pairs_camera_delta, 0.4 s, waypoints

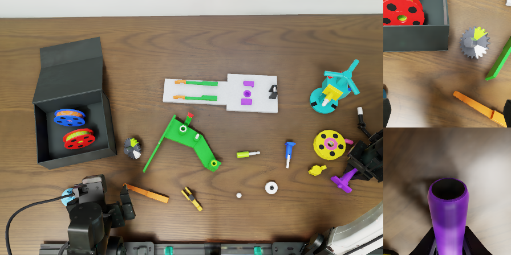R 443 129 900, -20 51 84, 70 67 -24, 20. L -207 158 781, -7 -49 87, 99 -16 -1, 92. Camera 915, -2 -33 -94

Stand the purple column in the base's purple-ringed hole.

R: position x=+5 y=-22 z=-28 rotation rx=+2.2 ry=+1.5 rz=-0.6 grip=-20 | L: position x=+0 y=+0 z=+0
